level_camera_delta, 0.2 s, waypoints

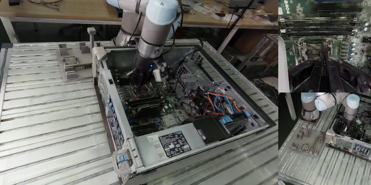R 88 438 421, 0 100 0, -94 0 -33, 0. Camera 486, 15 73 67, 98 -20 0

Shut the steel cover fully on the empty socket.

R500505500500500500499
